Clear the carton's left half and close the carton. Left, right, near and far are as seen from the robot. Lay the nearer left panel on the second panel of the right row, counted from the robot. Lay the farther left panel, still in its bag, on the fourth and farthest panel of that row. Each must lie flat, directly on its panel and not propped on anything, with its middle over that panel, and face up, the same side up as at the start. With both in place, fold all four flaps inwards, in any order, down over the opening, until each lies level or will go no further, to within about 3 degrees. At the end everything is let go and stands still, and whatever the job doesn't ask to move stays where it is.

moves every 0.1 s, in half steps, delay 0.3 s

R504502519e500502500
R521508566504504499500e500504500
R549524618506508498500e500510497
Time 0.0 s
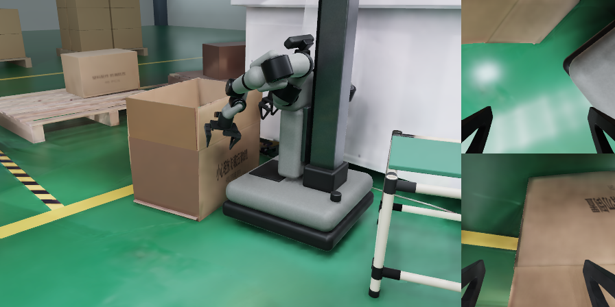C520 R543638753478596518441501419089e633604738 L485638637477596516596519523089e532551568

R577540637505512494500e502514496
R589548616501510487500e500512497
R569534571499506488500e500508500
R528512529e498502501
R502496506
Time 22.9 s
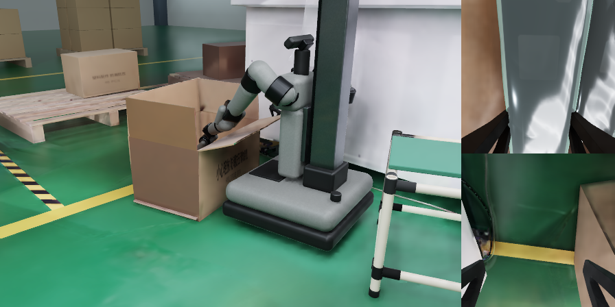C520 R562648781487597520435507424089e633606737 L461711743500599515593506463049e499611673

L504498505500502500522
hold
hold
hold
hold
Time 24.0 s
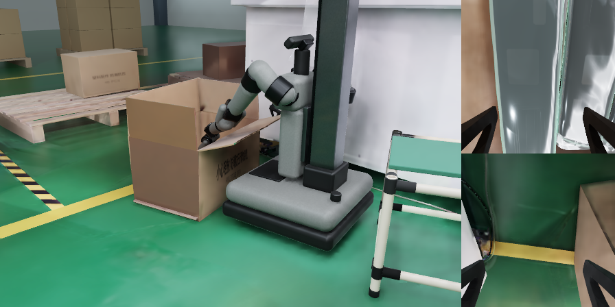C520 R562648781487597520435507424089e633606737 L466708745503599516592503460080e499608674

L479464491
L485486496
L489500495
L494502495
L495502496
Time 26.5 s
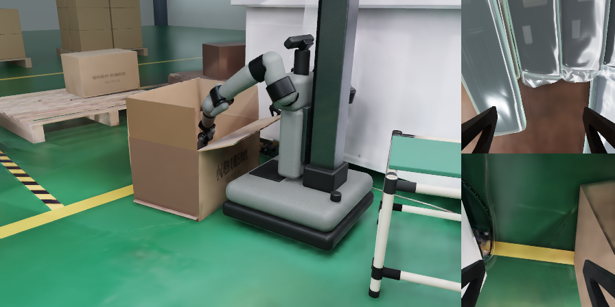C520 R562648781487597520435507424089e633606737 L468703716514599500582488444080e487591660

L505496388484492485500e487470465
L501492430490494493500e492480479
L503494473496496495500e496488491
L506496498
L504496502
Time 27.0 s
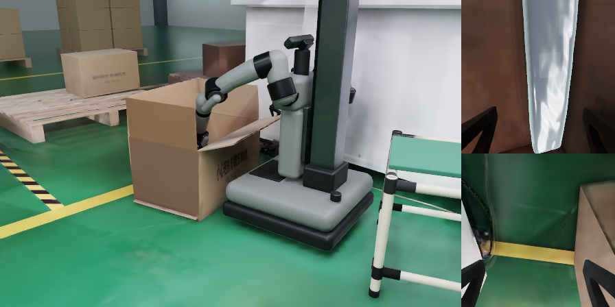C520 R562648781487597520435507424089e633606737 L469705684526595484582470451080e483584651

L503496500
L502496499
L503498498
hold
hold
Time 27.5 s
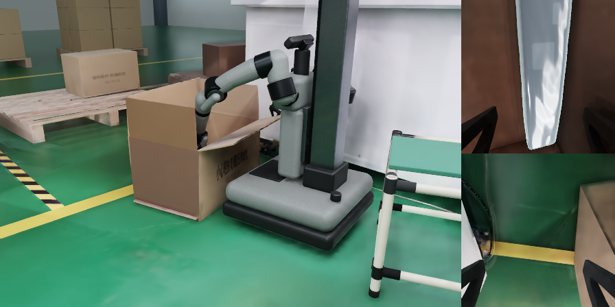C520 R562648781487597520435507424089e633606737 L469704684527595484582469451080e483583650

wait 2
L505516494500500500490
L511532485500500500490
L515544479498500501495
L515546479
L507530490e495526486
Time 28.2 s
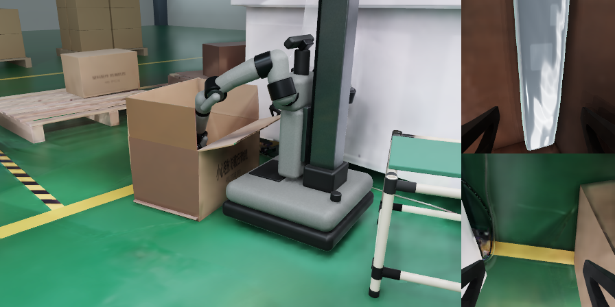C520 R562648781487597520435507424089e633606737 L470706683528595485582468452069e483584650

L504524495e495524486
L506526495
L507526492
L508524494
L510520497
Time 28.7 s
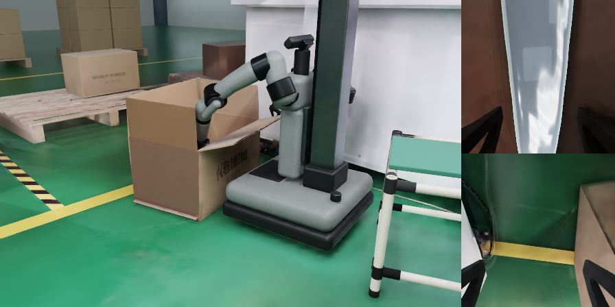C520 R562648781487597520435507424089e633606737 L472713681527595484582469451070e482590649

L512520499
L512518499502502499494
L514518499502502499494
L512516499
L509514499
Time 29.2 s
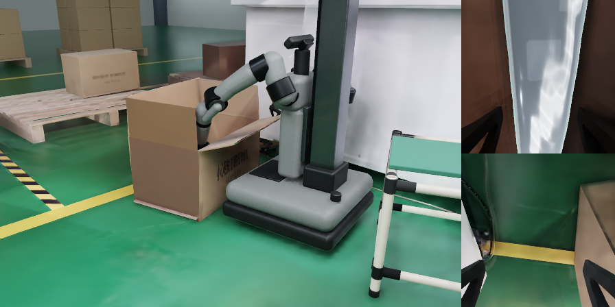C520 R562648781487597520435507424089e633606737 L472717679526595484582469452067e483593649

L508514501
L508510501500500500460
L510508503502500499460
L505504504500500500460
L505504504500500500460
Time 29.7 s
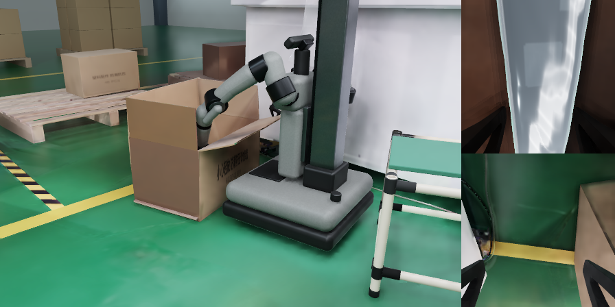C520 R562648781487597520435507424089e633606737 L473719679527595484582469452051e483594649

L504504505502500499460
L506504505
L507504502
L507504502
L504504502
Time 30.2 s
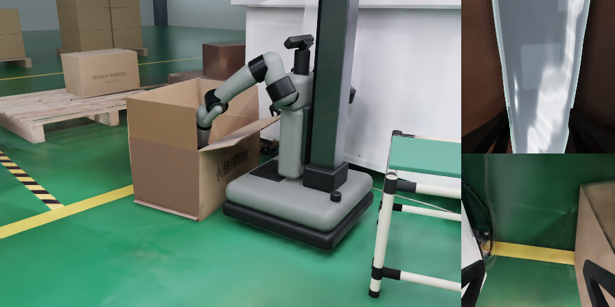C520 R562648781487597520435507424089e633606737 L473719679527595484582469452051e483595649

L504502502
L507504502
L504504502
L504504502
L507504502
L507502502
L505504504
L504504502
L505502504
L507498502
L504494502
L499494506
L489496508
L475496513
L471496518
L469496518
L471498518
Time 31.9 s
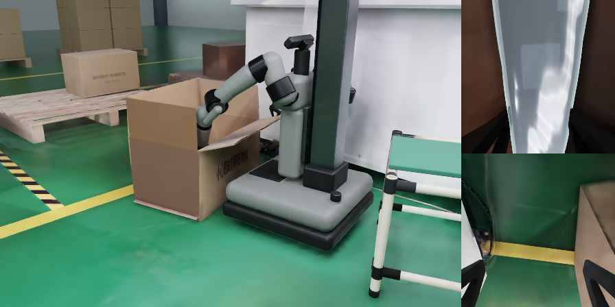C520 R562648781487597520435507424089e633606737 L472719680528595484582468452051e483595650

L470498520
L470498520
L471496518
L473496517
L478496514
